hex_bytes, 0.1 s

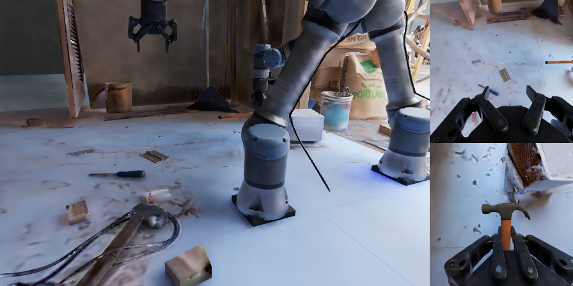R 221 306 1275, 1 100 0, 33 0 -94, 23. L -207 10 907, -20 88 43, 93 3 37, 87. Camera 447, 0 35 94, 100 0 0

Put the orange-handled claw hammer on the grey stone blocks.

83B82372F800800800FFF80080080080080080000B
